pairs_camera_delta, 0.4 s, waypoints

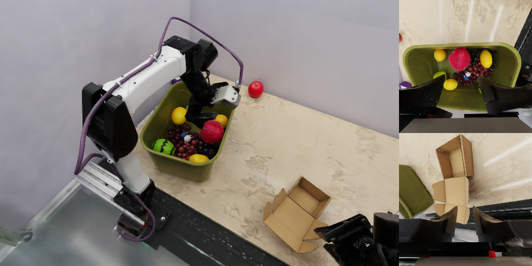R 324 270 556, 7 5 100, 49 87 -7, 42. L 22 -58 712, 45 60 66, -33 80 -49, 83. Camera 741, 1 -63 -78

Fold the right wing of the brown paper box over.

R: position x=+0 y=+0 z=+0 rotation rx=+0.1 ry=+0.0 rz=-0.2 grip=+1 | L: position x=-1 y=+12 z=+44 rotation rx=+3.1 ry=+8.6 rz=+7.7 grip=+1
